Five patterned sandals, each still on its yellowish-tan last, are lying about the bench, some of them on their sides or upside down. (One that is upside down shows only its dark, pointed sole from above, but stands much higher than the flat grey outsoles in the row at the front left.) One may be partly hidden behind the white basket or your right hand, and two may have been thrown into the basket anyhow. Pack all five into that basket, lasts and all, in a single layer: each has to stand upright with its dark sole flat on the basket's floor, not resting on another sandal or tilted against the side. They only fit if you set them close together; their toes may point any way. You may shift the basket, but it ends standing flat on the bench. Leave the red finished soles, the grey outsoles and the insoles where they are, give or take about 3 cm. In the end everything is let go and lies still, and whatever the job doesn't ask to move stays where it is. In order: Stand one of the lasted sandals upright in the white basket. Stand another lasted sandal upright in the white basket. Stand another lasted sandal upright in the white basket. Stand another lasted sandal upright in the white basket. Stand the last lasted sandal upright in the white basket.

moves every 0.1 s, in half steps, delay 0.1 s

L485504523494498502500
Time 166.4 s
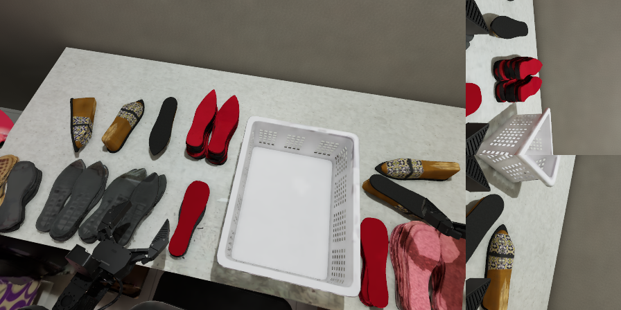C564 R629657300494557582599496510108e577648190 L448663294541525588591500458108e397615166

L469508546487498506500
L449504580484498509493e419528566
L435504603478496512493e401540593
L432506614477500515489
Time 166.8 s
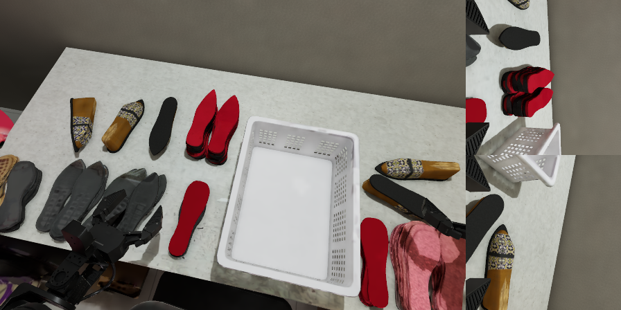C564 R629657300494557582599496510108e577648190 L439668308537540584592497461104e388621176

L427500620477498515492
L420500624477496515491
L418500624477494515494
L416502625477494515491
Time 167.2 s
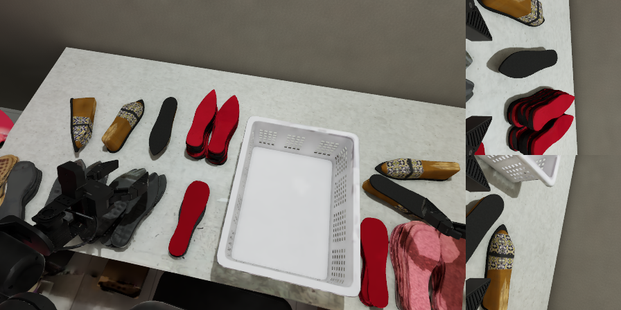C564 R629657300494557582599496510108e577648190 L425672329531560574593497463094e375630203

L416504627477494513493
L416506625477494513491
L421512619474494511494
L425512612474494511492
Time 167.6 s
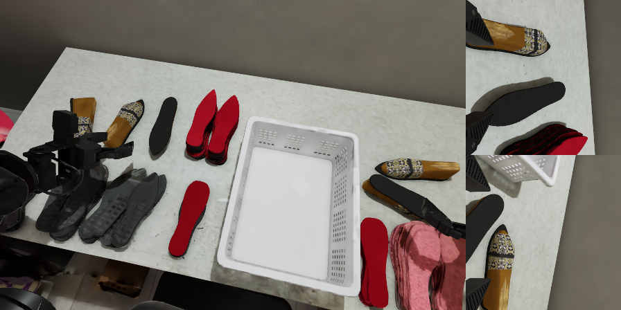C564 R629657300494557582599496510108e577648190 L407675356522576560594499467084e368625239

L426514607474494511494
L445510579479496508494
L459508555485496506500
L484506525493498504500
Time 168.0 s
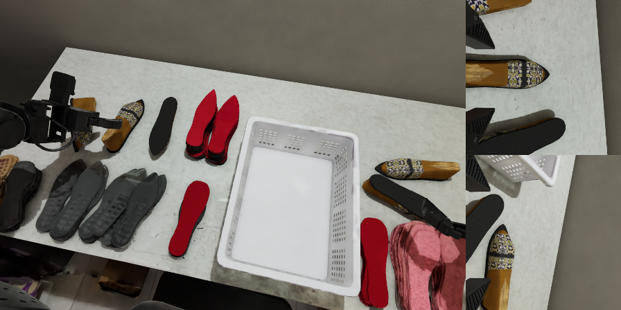C564 R629657300494557582599496510108e577648190 L398677369517584551595499469078e367616257

L494500510
hold
hold
hold
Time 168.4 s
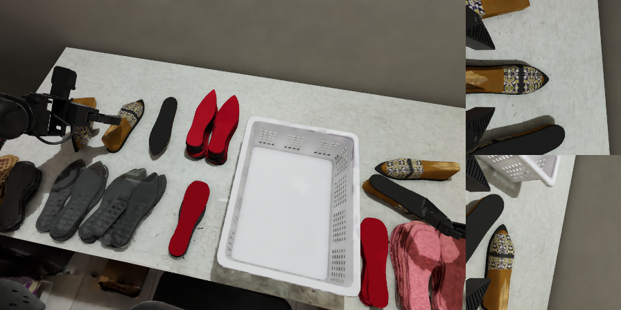C564 R629657300494557582599496510108e577648190 L397677371516585551595500470077e368616260

L498522494
L501542489
L503564489
L503570495
L501560496
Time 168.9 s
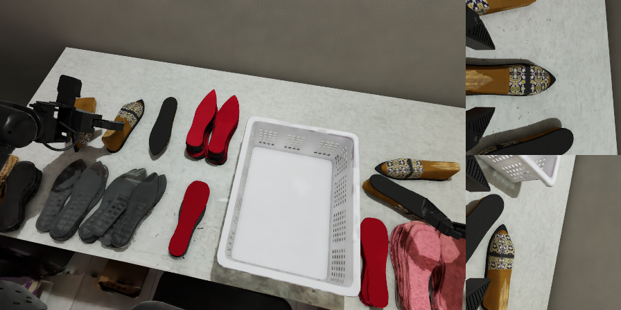C564 R629657300494557582599496510108e577648190 L397687370516585551595501470077e369618259

L503546495
L502522499499500498460
L504512499499500498460
L502502501500500500460
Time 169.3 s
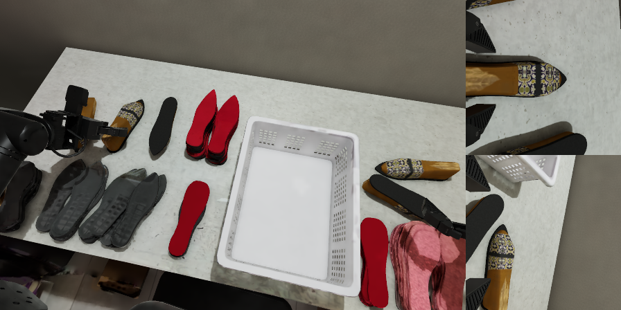C564 R629657300494557582599496510108e577648190 L397693369516585550595500470050e370621259

L502502499500500500460
L500502500500500500460
L500502500500500500460
R501508502493492496500 L500474500500500500460
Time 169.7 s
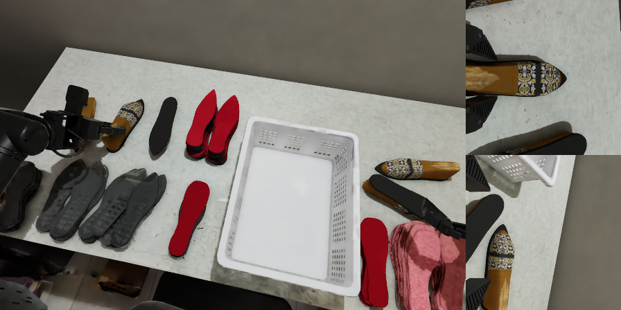C564 R629657300494557582599496510108e579647190 L397693369516585550595500470048e370620259

R503516503483484490500 L500446500
R507526504472472483500 L520406490502508499490
R508532506465466478500 L538382481504514501490
R512538507461462478495 L571398458504524501490
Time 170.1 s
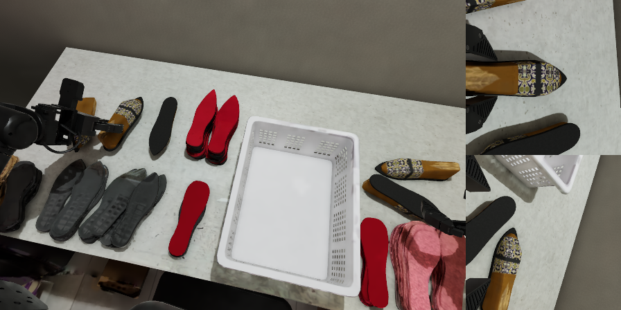C564 R629661301487571570595490529108e589639191 L401679366519586548594499466048e368617258

R510538508460460476495 L592422442504530501490
R514538506460460476493 L605436428502534499490
R512536507458460476495 L601434429502534501490e479458493
R515536508458462476495 L601434431504534501490e479446499
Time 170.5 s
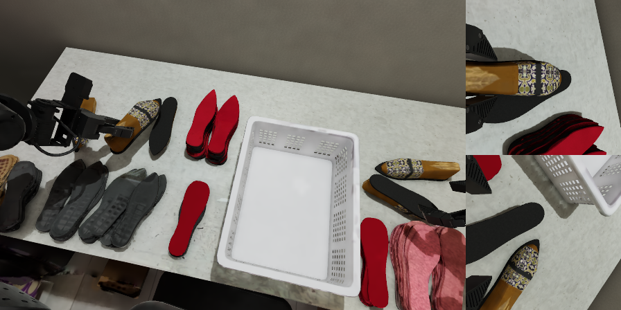C564 R631671302483591538578489561101e604624200 L424664350531585542582499443048e364610257

R515532508460462476500 L597438432504534501490
R513530509463464477500 L603444428502534501490
R511526511465464478500 L605446428502534501490
R508520512475474484500e499472558 L606454425502536501490e497432526
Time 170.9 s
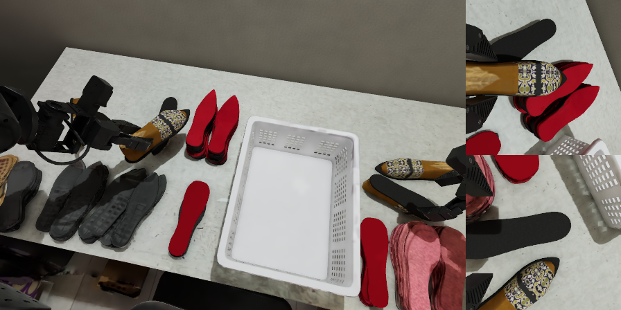C564 R633677303492599510559497581099e607615212 L445654334540585534567499425048e364604260

R503512512485482490500e500476539 L608460425502536501490e512472538
R505504503492492494500 L606468423502536501490
L617470420501538498490
L616474423503538497490
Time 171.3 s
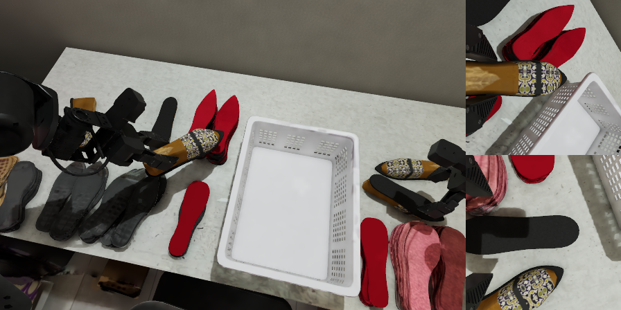C564 R634678304495600504554499584099e607613218 L464650320546585524549499413048e369603269

L613480421504538499490e562516568
Re508482500 L613486419502538499490e564504567
Re510480497 L613490419502538499490
R506496498 L612498417502538499490
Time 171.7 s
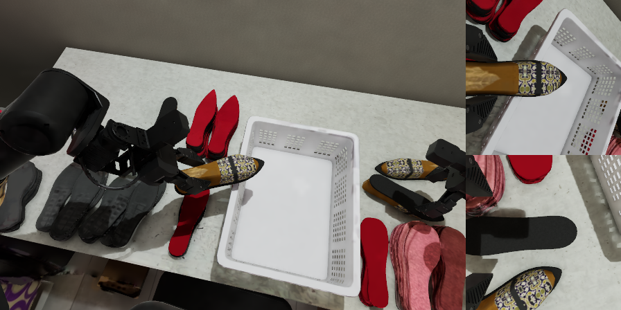C564 R634679304495600504554499584099e607612218 L487647304552585512524499403048e383608282

L611502420502536499490
L610506418500536500490e594490557
L610508418500536500490e599484552
L603510422501536502490
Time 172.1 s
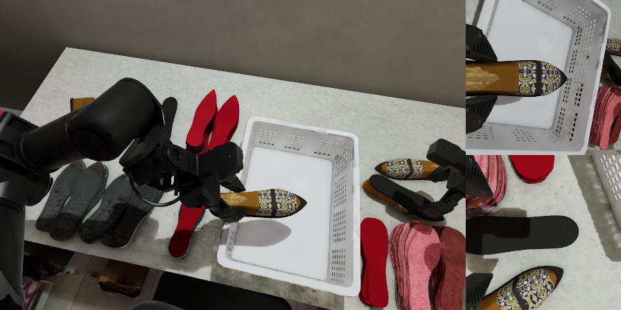C564 R633678304495600504554499584099e608610218 L509649287553585500499500400048e403610293

Re508482498 L599512423500534500490
Re510482497 L574508444500524500490e574488521
R503498497 L549506460498516501490e542472516
L523502487502508499490
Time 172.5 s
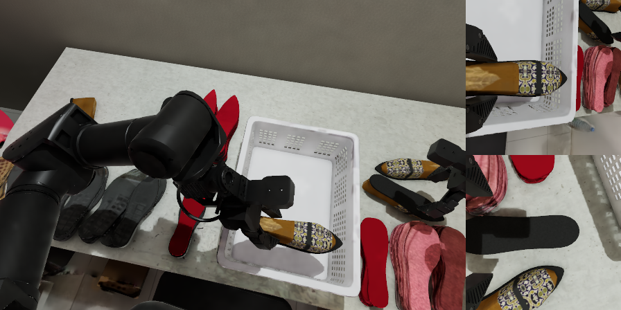C564 R634678304495600504554499584099e609609218 L525651275552585489480500402048e419609298

L507500494
hold
L499496498
hold
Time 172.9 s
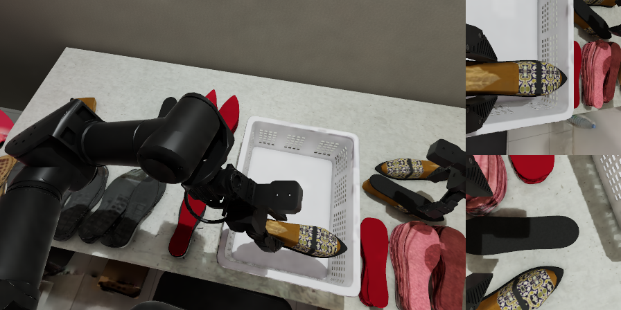C564 R634678304495600504554499584099e609609217 L526651275552585489479500402048e420608299

hold
hold
hold
R495508504503496503500 L501528496492500502490
R488516508505494509500 L500558492485498504490
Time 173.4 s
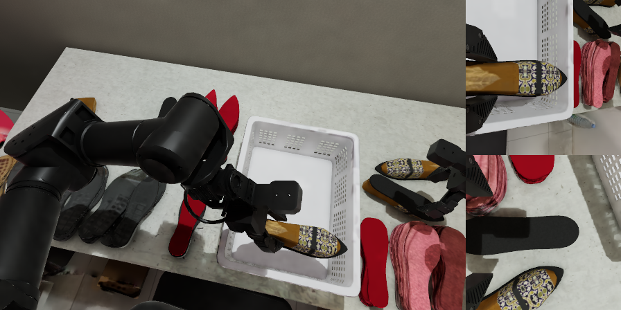C564 R633679305493600505553499585099e609609218 L526654274552584487479497402048e419610298

R489534505503496510495 L494592487477498506490
R489546507504496507495 L494606485472498505490e472530483
R490556503 L491608484475498507490e475524486
R496556499 L491604488483498507490
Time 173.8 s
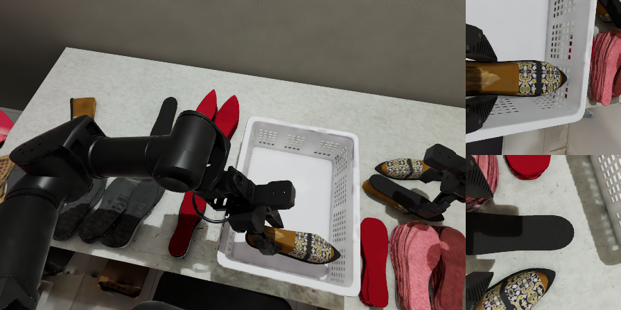C564 R632686306490599508551498586095e608611218 L526671273550583475480483403048e416616295

R495548497 L492592488487500506490
R495540497 L492584486489500505490
R498532499 L494564487494500502490
R498526499 L494548485
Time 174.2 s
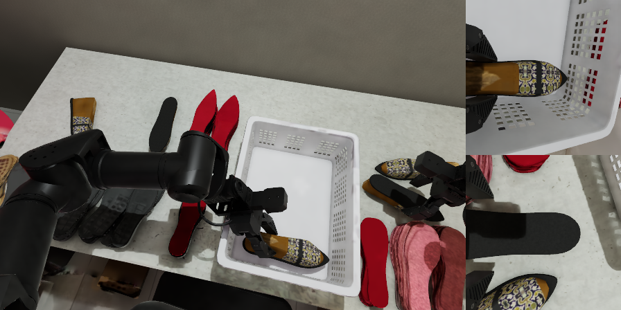C564 R631694306489599508551499586095e606613219 L525686271549582470481477405048e415620293

R499516498498500501460 L495526489499500502514
R499510498498500501460 L496512495499500502509
R498504501500500500460 L501504498498500501507
R498502501500500500460
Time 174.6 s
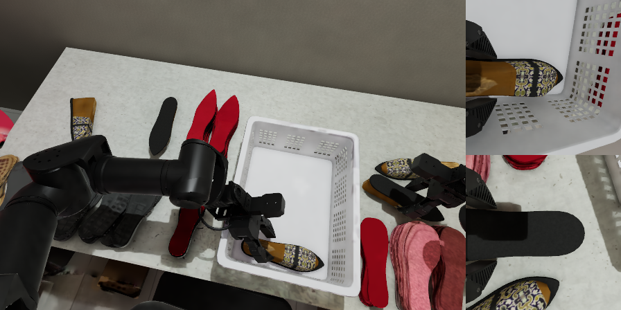C564 R631696306489599507551499586069e605614220 L525689270549582469481476405056e414622292

R498502501500500500460 L498504499
R498502501500500500460 L498504499
R498502501500500500460 L498504499
hold
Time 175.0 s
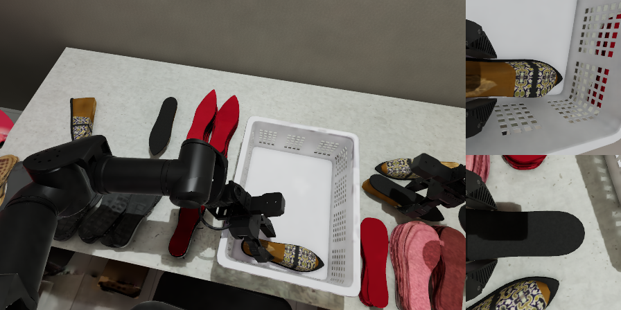C564 R631695306489599507551500586069e606613219 L525689269548582469481475405056e415621292

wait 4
R498474501 L500472500
R498446501 L500444500
R494402502508496500490 L508398506
R486374504515494500490 L506374509
R466366503527486501490 L516368527486490494500
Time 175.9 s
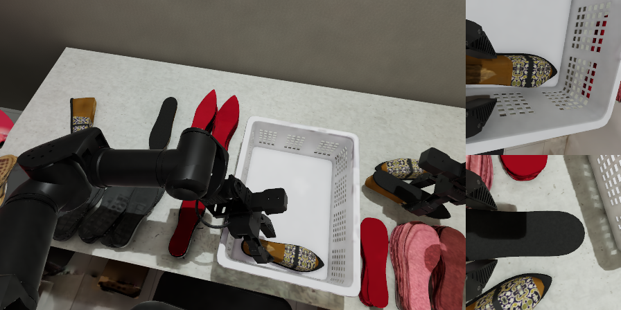C564 R629680306488599511549497587069e610609213 L524673269547582468481473405056e415617294

R447372502538480502490 L517376541469480492500
R440376494542478501490 L518410559457472493506
R442378491540478502490 L518436566450470493506
R437380490542478501490 L517450564446468494508
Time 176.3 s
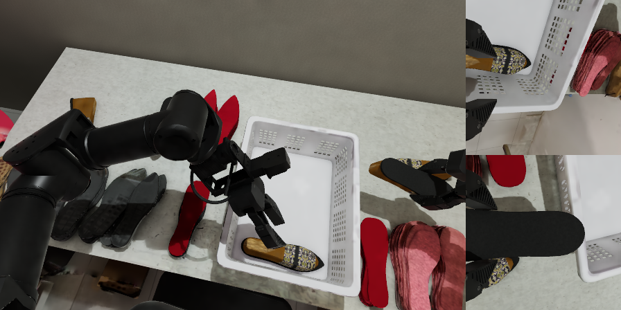C564 R616655307481591537537472588069e615592196 L528654276557567453493447416060e415613296

R436382493543478499490 L517452562446468494505
R430400486543476499490 L517452562446470494507e494498500
R424414486546474500490e471374454 L517452562446470494505e496498501
R421436484548474501490e477430463 L516456564447468496506
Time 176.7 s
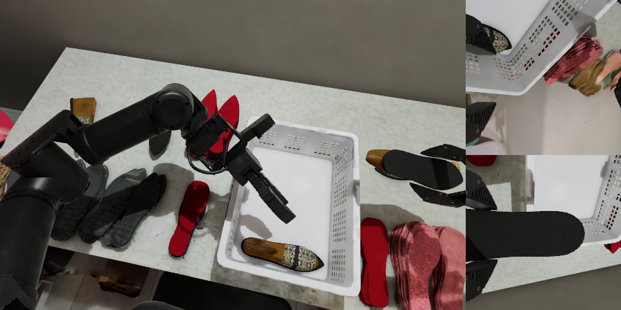C564 R600633307472573563523442578069e614567183 L531643286570543443504418443067e414615295

R420448489551472503490 L516458564446468494500
R416470490551472505490 L515460562446470494506
R417476494554474506490 L514462560447470496505
R411492493554472506490 L513464556449472497506
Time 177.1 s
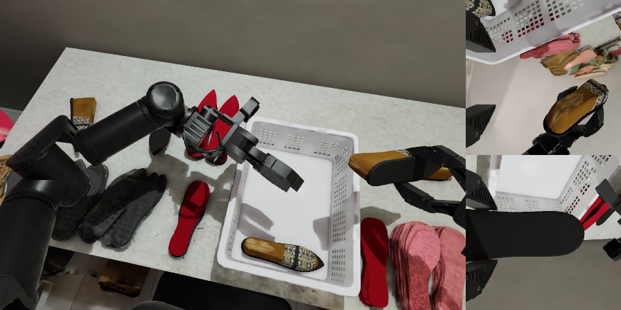C564 R583624306456544579511416553069e613565179 L535632297583517447508402481073e413617294

R412504495552472507490 L510468553451474497500
R418514496549474505490 L507478540464480497500
R423516498547476506490 L505490526477486500500
R442514499535482505490 L503494510490494501500
